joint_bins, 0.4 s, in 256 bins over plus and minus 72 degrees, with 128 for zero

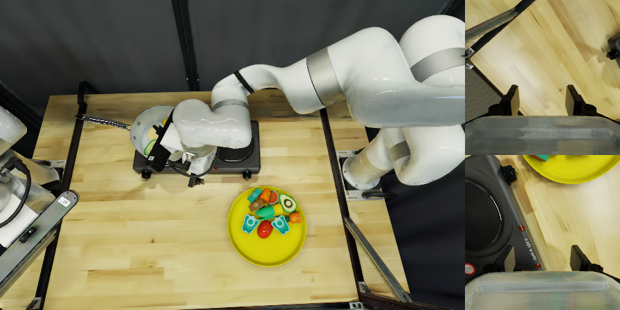R joints 2 13 -68 0 54 24, -17 -19 150, 0 0 -100, -92 38 0, 74. L joints -37 -40 -39 0 79 0, -171 308 285, 0 0 -100, 80 -60 0, 59. Camera -299 -82 886, 40 -2 -91, -4 -100 1

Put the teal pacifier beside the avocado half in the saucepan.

142 125 151 128 108 83 214 128 128 128 128 128 128 171
